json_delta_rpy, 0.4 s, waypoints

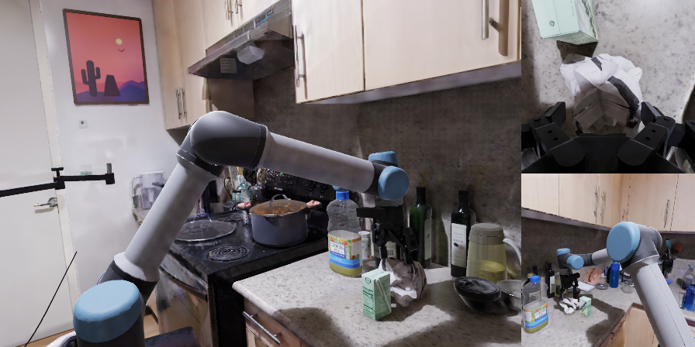R 726 -20 105, -1 -14 -99, 6 99 -14, 85. Camera 30 -668 473, 42 90 -11, 90 -42 -7

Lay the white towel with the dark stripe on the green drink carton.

{"arm": {"position": {"x": 0.2, "y": -2.5, "z": -6.0}}}
